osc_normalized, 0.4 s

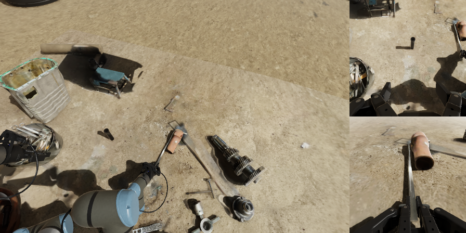R 621 -188 25, 79 -5 -61, -7 -100 0, 15. L 373 266 428, 48 0 -88, -1 -100 -1, 87. Camera 328 -442 1171, 52 21 -83, 37 -93 0

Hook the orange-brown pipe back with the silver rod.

[-0.128, 0.010, -0.003, -0.004, 0.007, -0.015, 1.00, 0.000, 0.000, 0.000, 0.000, 0.000, 0.000, -1.00]
